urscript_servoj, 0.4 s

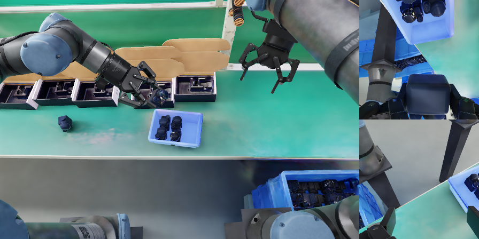R joints -83 -99 -93 -116 118 -150, 388 -268 263, -59 40 -70, 56 83 -1, 87. L joints -85 -90 -111 -98 47 -48, 385 24 245, -29 -71 -64, 91 -42 5, 51. Camera 39 -61 772, 45 3 -89, -4 -100 -6
servoj([-1.4471, -1.7325, -1.6176, -2.0186, 2.0535, -2.6098]) # right
rq_move(2) # right
servoj([-1.4771, -1.5633, -1.9358, -1.7177, 0.8280, -0.8382]) # left
rq_move(106) # left

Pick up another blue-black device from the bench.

rq_move(0) # right
servoj([-1.4986, -1.5472, -1.9494, -1.7249, 0.7214, -0.9537]) # left
rq_move(224) # left
